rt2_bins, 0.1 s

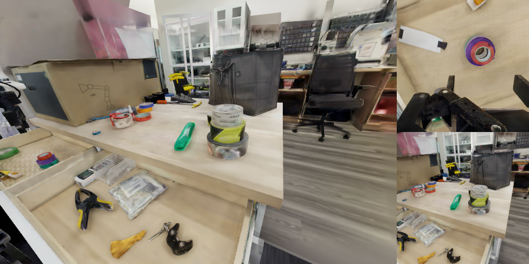R 445 378 58, -1 0 -100, 38 93 0, 75. Camera 269 -600 281, 79 42 -44, 43 -90 -7

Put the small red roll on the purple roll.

1 128 128 128 128 128 128 36
